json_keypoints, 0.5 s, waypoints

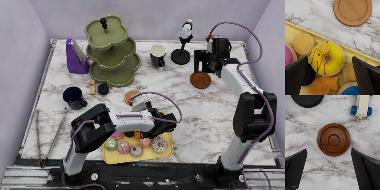R 478 -275 135, 71 4 -70, 6 -100 0, 86. L 249 46 43, 70 42 -58, 52 -85 0, 86. Camera -165 16 955, 51 0 -86, 1 -100 0
{"right": {"points": [392.8, -279.2, 219.3, 475.3, -221.8, 135.1, 481.2, -327.2, 135.2]}, "left": {"points": [166.1, -4.4, 112.8, 277.1, 1.5, 43.4, 221.9, 91.5, 42.9]}}

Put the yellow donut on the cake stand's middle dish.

{"right": {"points": [392.8, -279.1, 219.3, 475.4, -221.8, 135.2, 481.2, -327.2, 135.2]}, "left": {"points": [168.4, -0.1, 101.3, 278.5, 7.5, 30.6, 221.6, 96.4, 30.4]}}
